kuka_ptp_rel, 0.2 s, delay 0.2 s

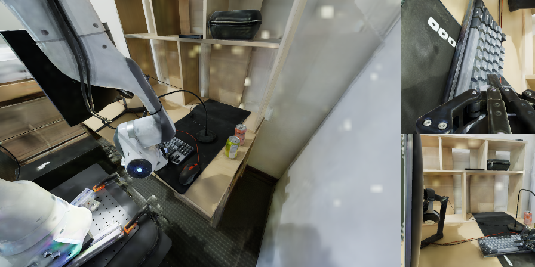R joints -8 18 -4 -156 114 120 -66, 424 81 71, 55 68 -49, 53 17 83, 0. Camera 159 -420 554, 62 44 -65, 58 -81 0

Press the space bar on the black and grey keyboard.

PTP_REL {A1 -0.34, A2 2.80, A3 -0.05, A4 1.12, A5 0.51, A6 -0.91, A7 -1.70}
GRIP(0.1)
